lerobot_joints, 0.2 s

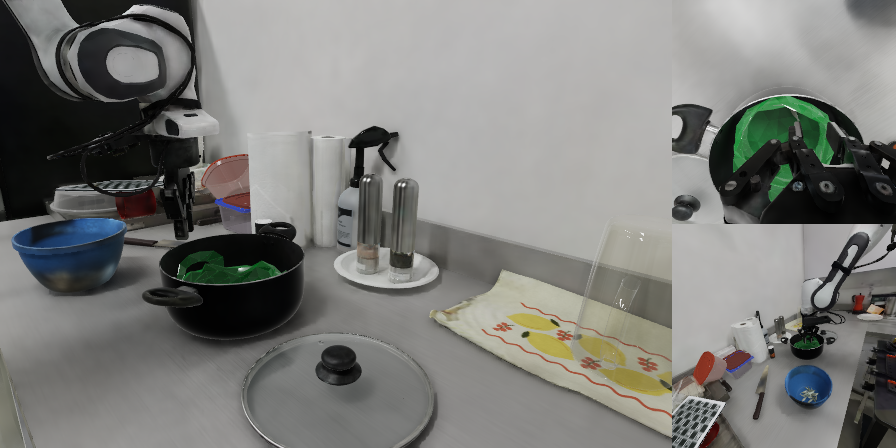R joints 6 19 2 -131 -1 153 47, 540 78 146, 4 4 -100, 63 77 5, 34. Camera 239 -596 368, 68 68 -29, 71 -70 2
{"j1.pos": 5.8, "j2.pos": 19.0, "j3.pos": 1.5, "j4.pos": -131.1, "j5.pos": -0.7, "j6.pos": 152.7, "j7.pos": 47.4, "grip.pos": 39}

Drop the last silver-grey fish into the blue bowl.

{"j1.pos": 5.6, "j2.pos": 22.3, "j3.pos": -0.2, "j4.pos": -128.6, "j5.pos": -0.3, "j6.pos": 153.3, "j7.pos": 51.1, "grip.pos": 38}
